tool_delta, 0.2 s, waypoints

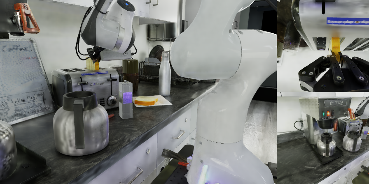R -198 85 987, -46 62 64, -81 1 -59, 12. Camera 313, 0 23 97, 100 0 0

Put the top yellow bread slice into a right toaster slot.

R502505507499498500488
